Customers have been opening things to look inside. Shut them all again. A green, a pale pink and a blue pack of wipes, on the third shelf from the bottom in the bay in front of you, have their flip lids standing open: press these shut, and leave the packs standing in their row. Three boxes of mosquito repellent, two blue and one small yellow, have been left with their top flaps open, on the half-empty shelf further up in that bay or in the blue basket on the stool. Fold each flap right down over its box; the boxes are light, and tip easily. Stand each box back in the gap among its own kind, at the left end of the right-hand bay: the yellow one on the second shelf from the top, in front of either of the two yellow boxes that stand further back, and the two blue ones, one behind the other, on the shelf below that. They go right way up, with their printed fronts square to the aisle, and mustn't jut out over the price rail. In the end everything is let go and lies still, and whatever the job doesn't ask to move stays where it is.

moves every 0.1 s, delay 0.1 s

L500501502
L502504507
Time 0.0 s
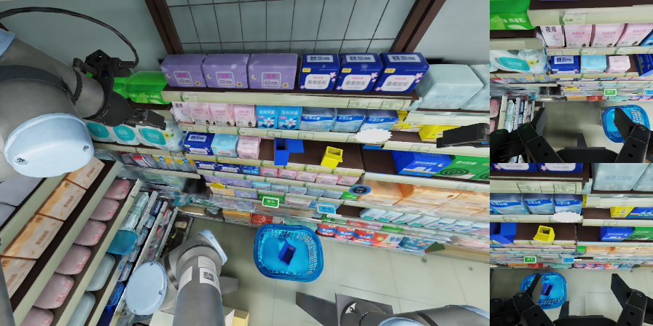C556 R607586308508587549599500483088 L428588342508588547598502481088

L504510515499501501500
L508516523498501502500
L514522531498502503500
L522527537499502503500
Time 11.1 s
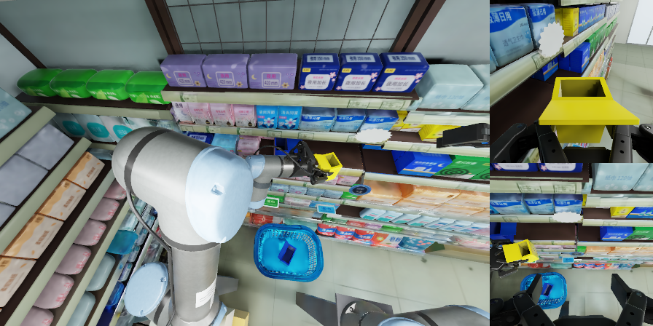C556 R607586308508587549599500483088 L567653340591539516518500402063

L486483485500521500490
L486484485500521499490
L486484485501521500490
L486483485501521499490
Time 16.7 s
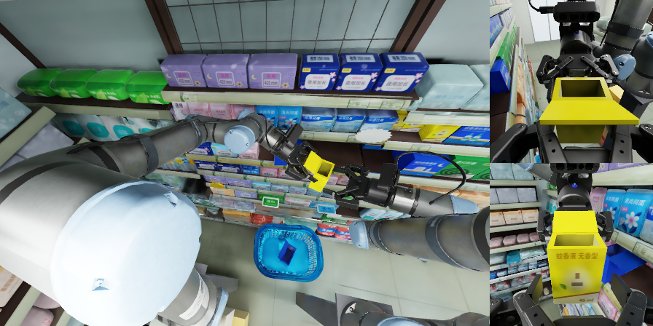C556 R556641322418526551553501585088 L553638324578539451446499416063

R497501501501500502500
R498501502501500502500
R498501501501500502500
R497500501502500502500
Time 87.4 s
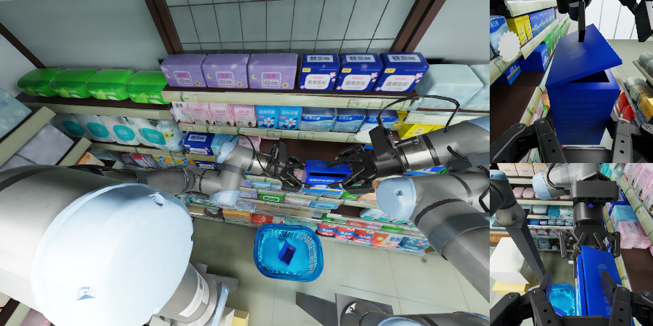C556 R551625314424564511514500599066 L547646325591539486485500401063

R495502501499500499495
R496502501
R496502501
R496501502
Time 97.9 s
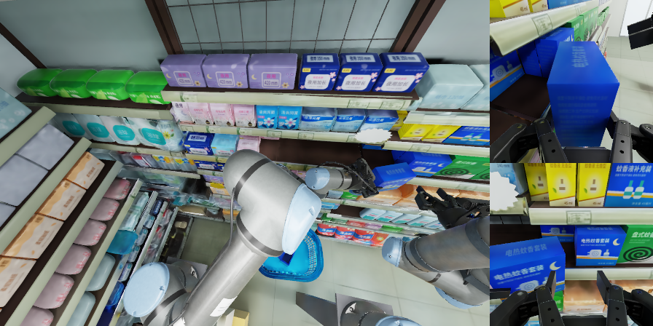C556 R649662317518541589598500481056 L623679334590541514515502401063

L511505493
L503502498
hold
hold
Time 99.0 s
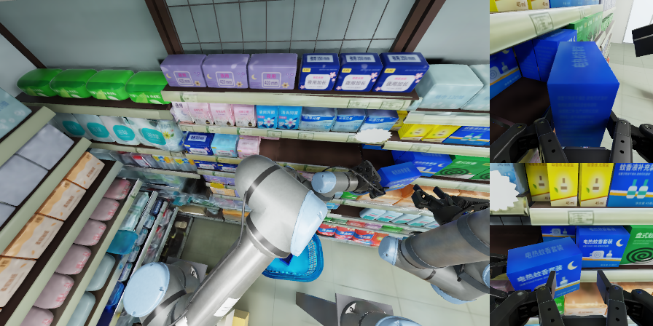C556 R648664319518540590598500481056 L629681336591538516517500402063

R498506506 L503501512500500499490
R498507508501500500500 L504501517
R497507507 L503502517
R498505505 L502502511
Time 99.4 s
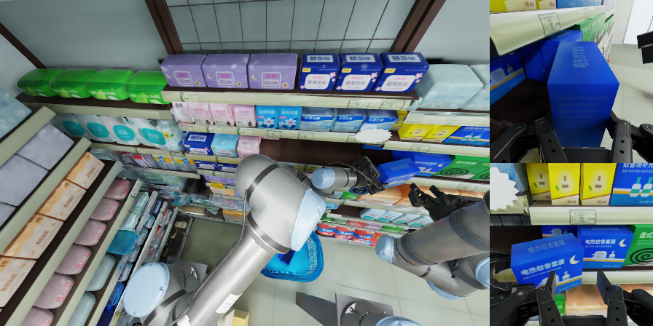C556 R647666322518538591598500481056 L630682341592537516517500401063

R498505505501500499500 L502502510
R498504505 L502501510
R498505506 L502501511
R498505505 L501501510
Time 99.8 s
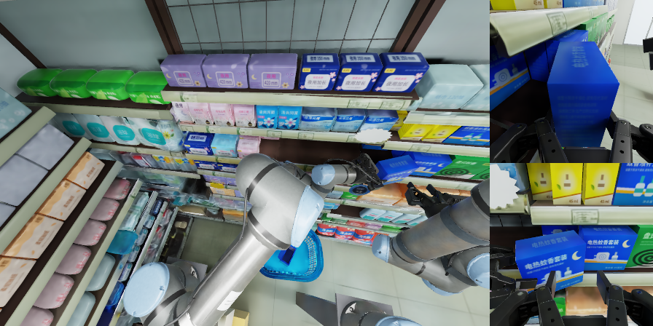C556 R647667324518537591598500481056 L631682345592537516517500401063

R499505504501500500500 L501501509
R498505504 L501500510
R499504504 L501501509
R498503504 L501501508
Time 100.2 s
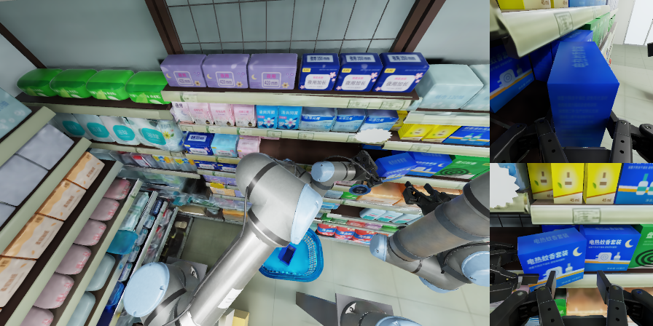C556 R646668325518536592598500481056 L631682348592537516517500401063

R499503503 L501501507
R499503503 L500500506
R499503503 L500500506
R499503502501500500500 L500501505
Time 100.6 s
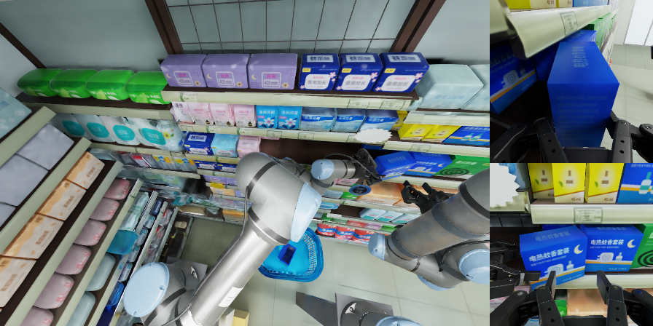C556 R646669326518536592598500481056 L632682350592537516517500401063

R499503502 L501501505
R500503501 L500501504
R499502502 L500500504
R499503501 L500500504
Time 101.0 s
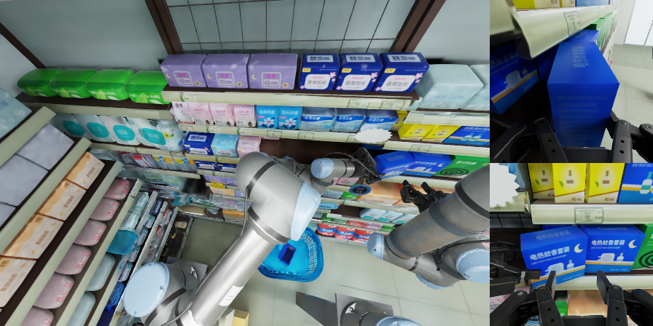C556 R646670327518535592598500481056 L632683352592537516517500401063

R499502502 L500500503
R499503501 L500501503
R499502502 L500501503
R499503501 L500501504
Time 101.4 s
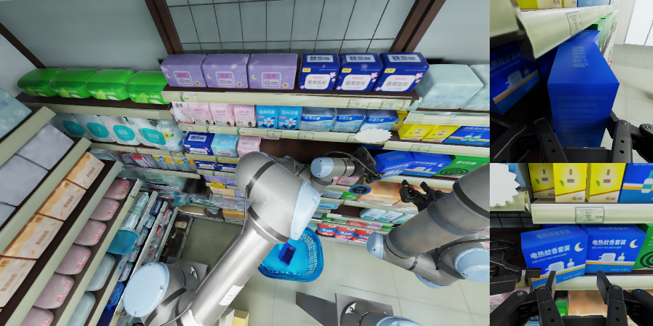C556 R646670327518535592598500481056 L632683352592537516517500401063

R500502501 L500500504
R500502501 L500500504
R499502502 L500500503
R499502502 L500501503
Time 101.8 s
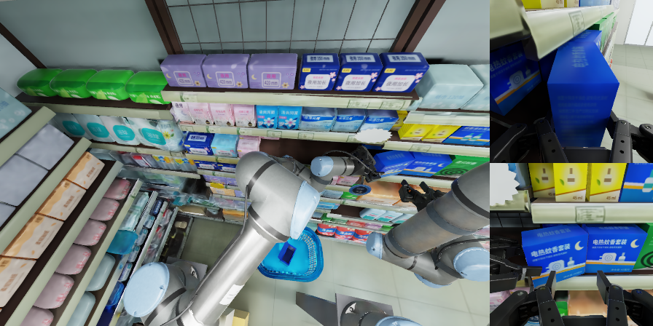C556 R646670328518535592598500481056 L632683354592537516517500401063

R499502502501500500500 L500501503
L500501504
L500500502
hold
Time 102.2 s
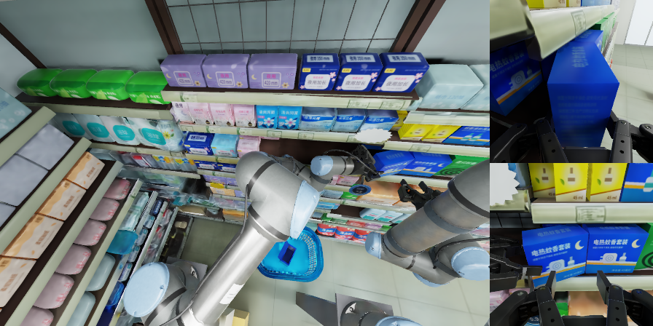C556 R645671328518534592598500481056 L632683355592537516517500401063

hold
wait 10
L500500501501500500517
L500500500501500500517
L500500500500500500517
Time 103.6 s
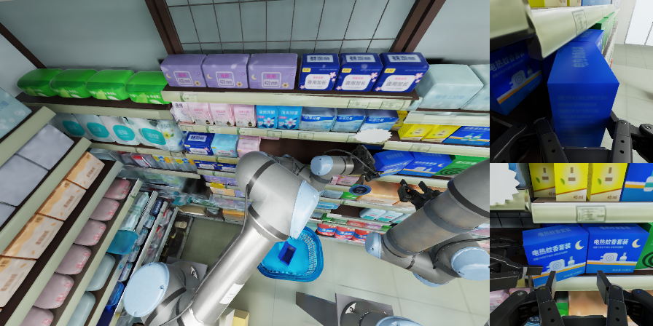C556 R645671328518534592598500481056 L632683355591537516517500402065

L500500500500500500513
hold
hold
hold
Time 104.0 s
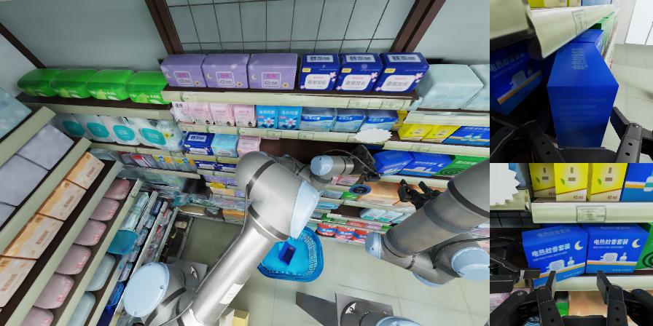C556 R645671328518534592598500481056 L632683355591537516517501402080

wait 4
R499505504 L495498499
R497509507501500500500 L489495498
R498509506 L490495498
R498508506 L490494499
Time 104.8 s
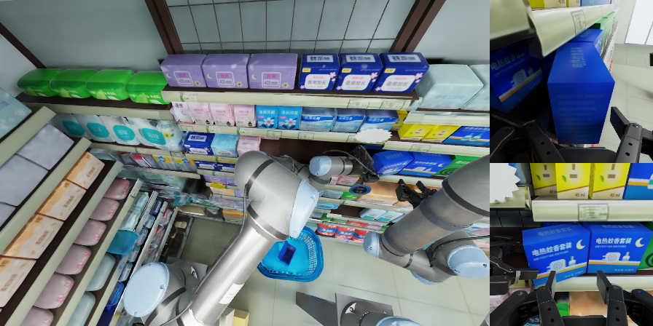C556 R645673330518534592598500481056 L630682354591537516517501402080

R498509508501500499500 L489495499
R496512511 L486493498
R496513510502500499500 L487493499
R498508506 L492495499
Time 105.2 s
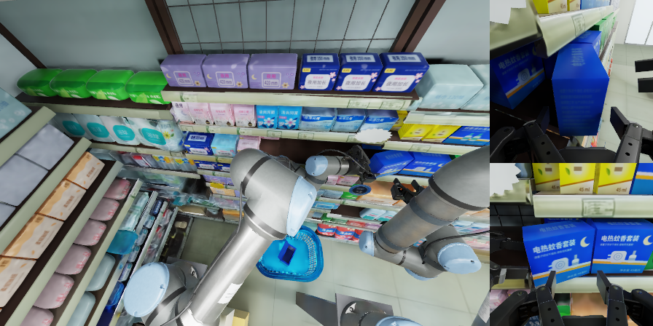C556 R644676333518532593598500481056 L626681354591537516517501402080

R498509506 L493496500
R498509507501501500500 L493496499
R498508507 L494496499
R498508506502500500500 L495496499
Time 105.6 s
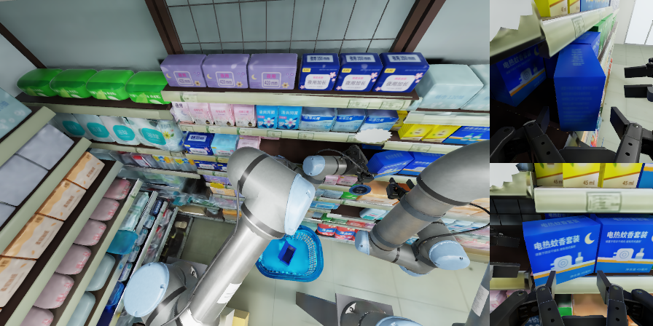C556 R642680336518531593598500481056 L623680353591537516517501402080

R498509507 L495496500
R496512510 L494495499
R496512511501500500500 L494496500
R498508507 L496497500
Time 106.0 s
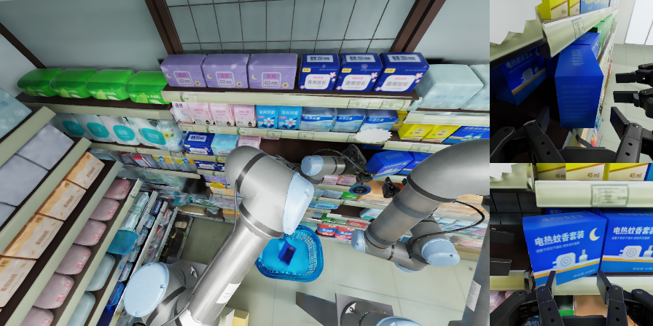C556 R641683338518529594598500481056 L622678353591537516517501402080

R498508507502501500500 L495497500
R498508507 L495496499
R497511511 L494495499
R499509511501500499500 L494496500
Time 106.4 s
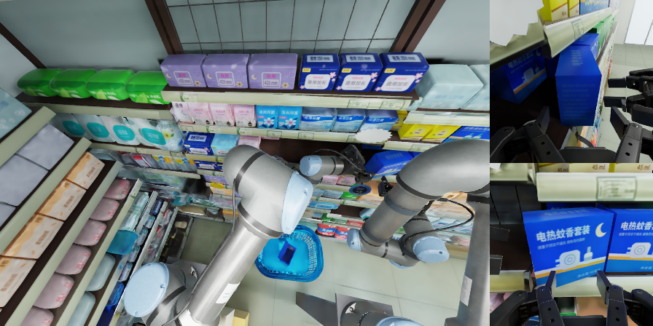C556 R640686341518527594598500481056 L620678352591537516517501402080

R500507512 L494496500
R500506513 L493496499
R501504514 L494495499
R502503515 L493496499
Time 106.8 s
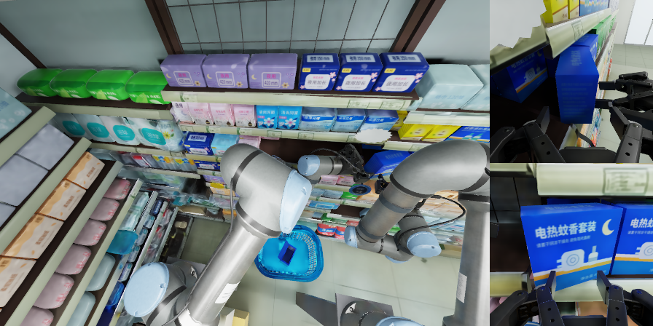C556 R640688346518526595598500481056 L618677352591537516517501402080

R503501515 L494496500
R503499515 L493496499
R503498515 L494495499
R504498515 L494495499
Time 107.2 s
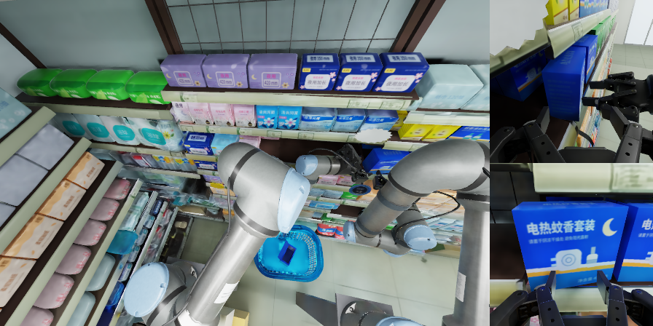C556 R641689351518527595598500481056 L616676352591537516517501402080

R504498516 L494496500500500500504
R504498516 L493496500
R503498516 L493496499500500500505
R503498516 L494495499
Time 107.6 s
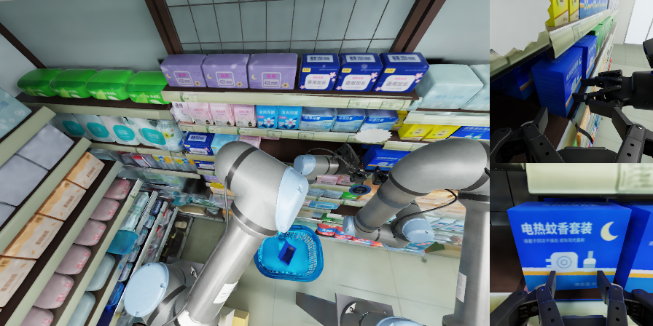C556 R642689357518527595598500481056 L614675351591537516517501402084

R503499516 L494496499
R504499516 L494496500
R503499516 L493496499
R503498516 L494495499
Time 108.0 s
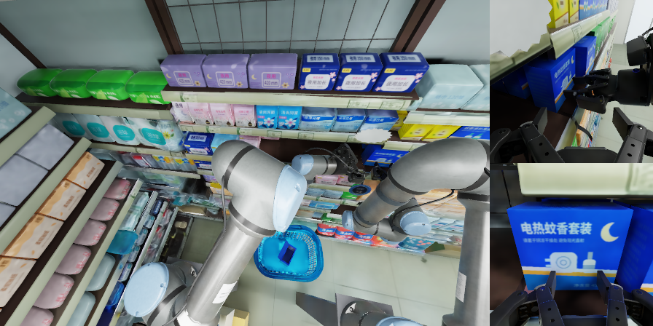C556 R643689362518527595598500481056 L612674351591537516517501402085

R503498516 L494496499
R504498515 L494496500
R504498515 L493496500
R503498516 L493495499
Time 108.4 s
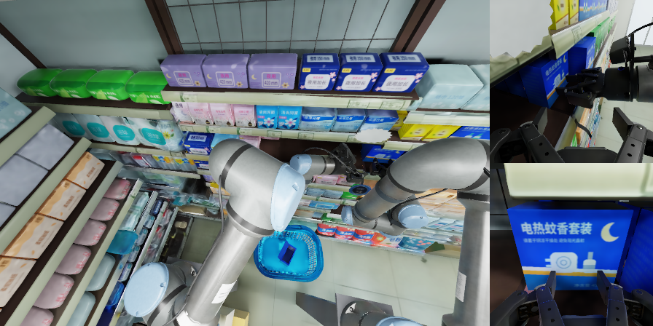C556 R644689368518527595598500481056 L610672350591537516517501402085

R502498511 L494496499
R501498505 L494496499
R500495495 L495497500
R499492490 L496497500
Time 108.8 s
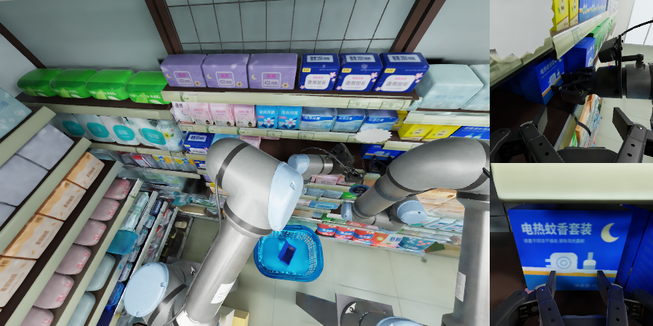C556 R644689371518527595598500481056 L608671350591537516517501402085

R498490486 L498498500
R498490486 L498498500
R498490486 L498498500
R498490486 L498498500
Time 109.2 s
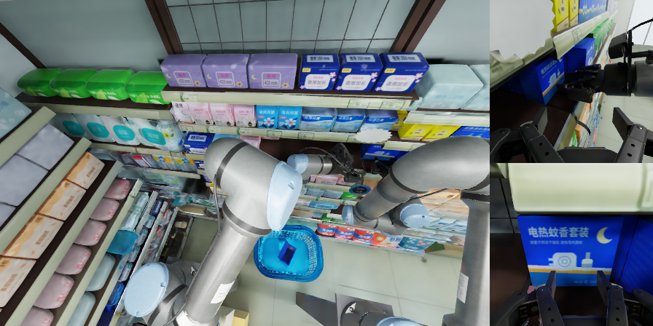C556 R643686366519527595598500481056 L607671350591537516517501402085

R498490486 L498498500
R498490486 L498498500
R499493491 L499498500
R499493491499500501491 L497496500
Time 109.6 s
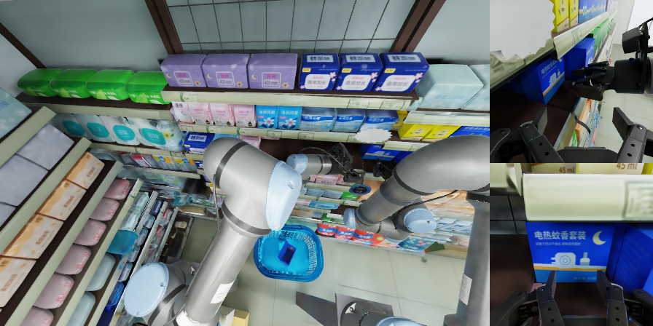C556 R642683361519527595598500481056 L606671350591537516517501402085

R499492490498500501491 L495494499
R498489486497500501491 L492491499
R498489487497500500500 L492491499
R498489487496500500500 L492491499
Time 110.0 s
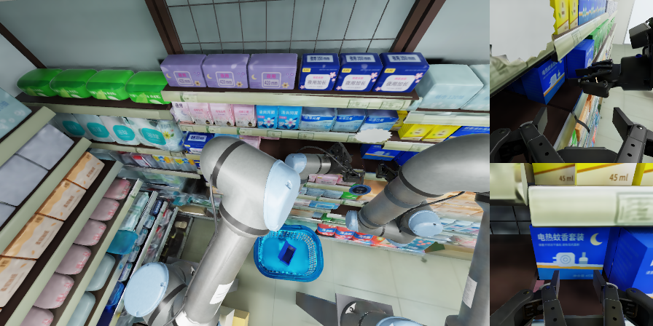C556 R642680358518529594598500481047 L605669349591537516517501402085

R498490487496500501500 L493492499
R499492490497500501500 L494493499
R497485481494500501489 L484482497
R495477471489500502489 L474469495
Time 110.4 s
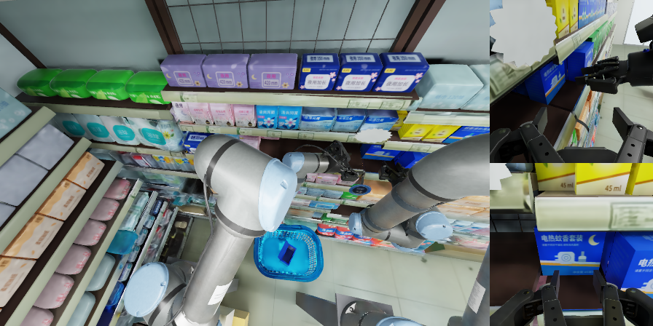C556 R641677353518534592598500481046 L602666349591537516517501402085

R493469460486500503479 L465458494
R494469461486500503489 L466458494
R496480475491500501490 L478474496
R499490489496500500500 L490488498
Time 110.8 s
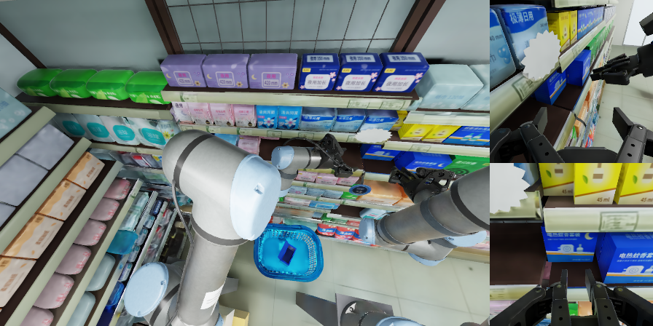C556 R638668341516549586598501481025 L591653347591537516517501402085

hold
hold
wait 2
L482485500
L464470499499499501500
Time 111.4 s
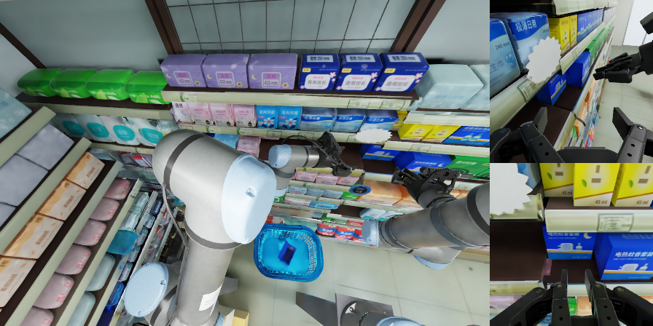C556 R638666339516550585598500481025 L589651347591537516517501402085

L450457499
L450456499
L450457499500499500500
L450456499500498501500
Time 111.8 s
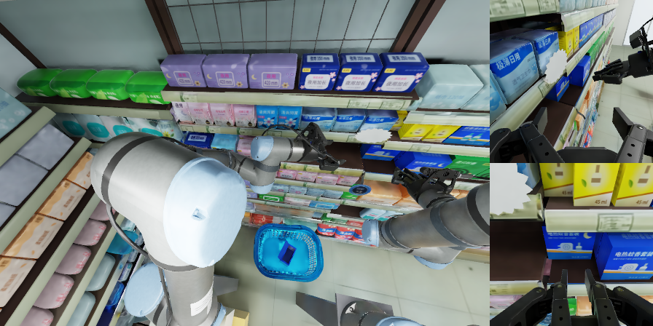C556 R638666339516550585598500481025 L573637346591538517518500402085

L450457498
L450456499500498501500
L450457499
L450457499500498501500
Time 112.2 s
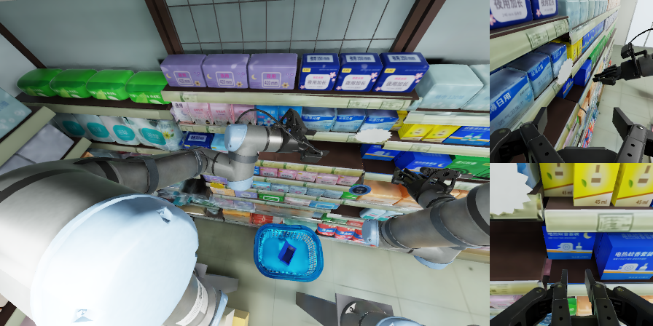C556 R638666339516550585598500481025 L555622346590539519520500402085

L450457499
L450457499500498501500
L450457499
L450457498500498501500
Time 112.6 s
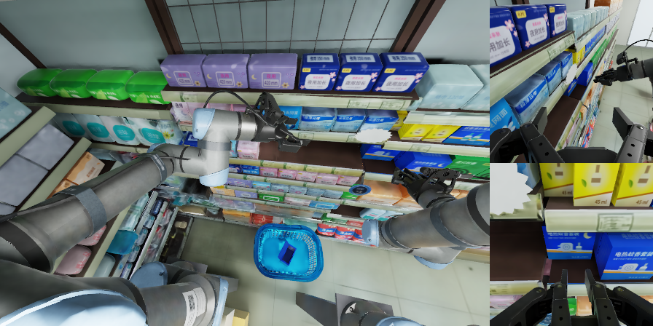C556 R638666339516550585598500481025 L537607346589540520522500403085

L468472499
L486486500
hold
hold
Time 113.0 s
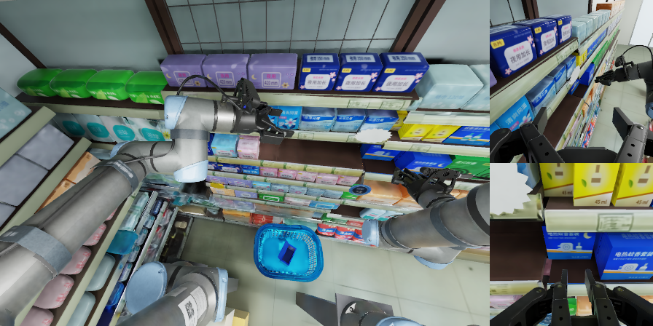C556 R638666339516550585598500481025 L527598345589541522524500403085

hold
R492512499498501502500
R473542495493502506500
R450577486487505509500
R437596472483506509500
R439591460482507506500
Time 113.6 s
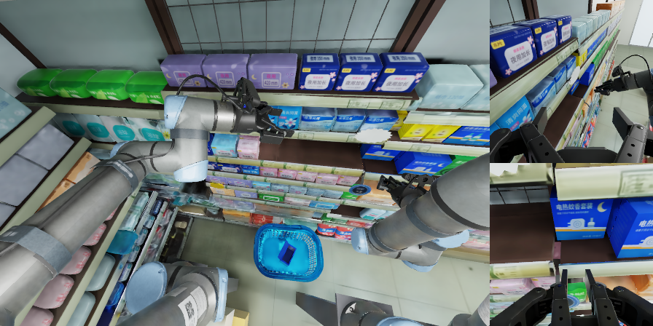C556 R627684336515560579597505477025 L527598345589541522524500403085

R453569458485506503500
R472541469490505501500
R488517485496502500500
R497504496
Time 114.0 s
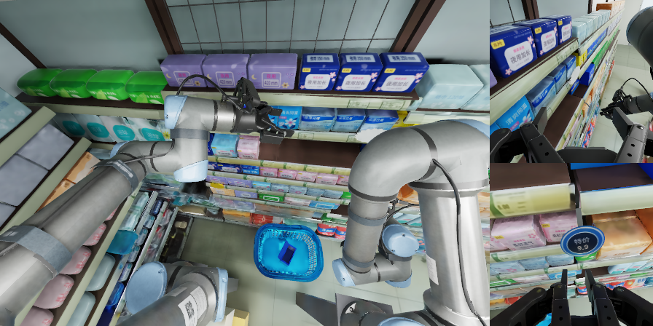C556 R612706324518573566595505470025 L527598345589541522524500403085

hold
hold
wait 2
R497505503499500501500
R486520509498500503500
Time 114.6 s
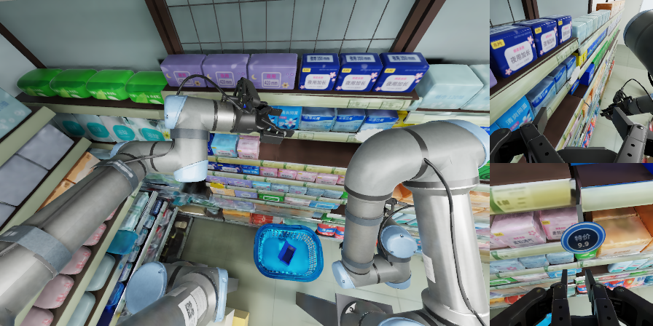C556 R612707323518573566595504470025 L527598345589541522524500403085

R470542517495500507500
R452566522493500510500
R439586522490500512500
R427604516487501512500
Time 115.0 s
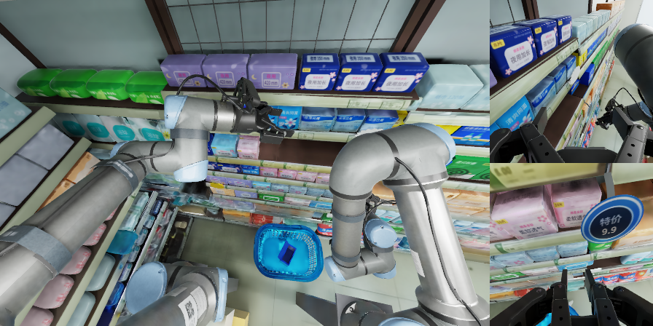C556 R600723329511578561595511469025 L527598345589541522524500403085

R420618506485502512500
R416629492483503512500
R446586490489502507500
R449589479487503506500
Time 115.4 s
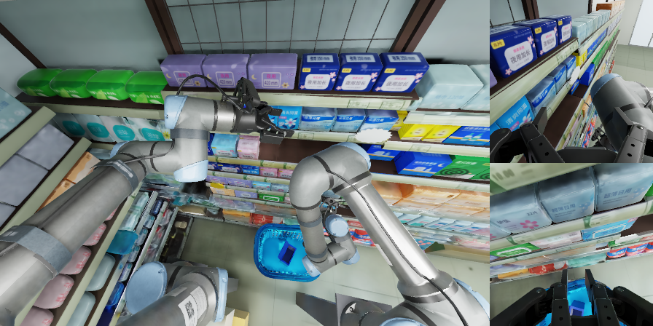C556 R573764330500589546592519464025 L527598345589541522524500403085

R450600467486504505500
R454590470487503505500
R465586461488504502500
R470590452487505500500
